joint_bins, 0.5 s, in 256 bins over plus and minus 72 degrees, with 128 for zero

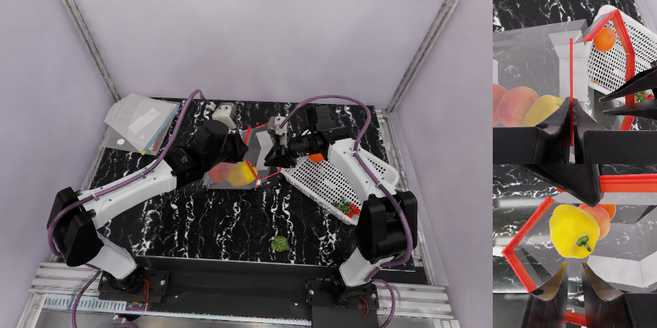R joints 16 93 78 -40 -58 -53, 322 -71 225, 4 90 -43, 100 -3 3, 13. L joints -45 86 71 -11 -14 -31, 339 -1 261, 79 -45 -42, -30 -88 38, 2. Camera -188 -42 967, 55 4 -83, 6 -100 0

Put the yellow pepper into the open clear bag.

128 128 127 128 128 127 39 128 128 128 128 128 128 0
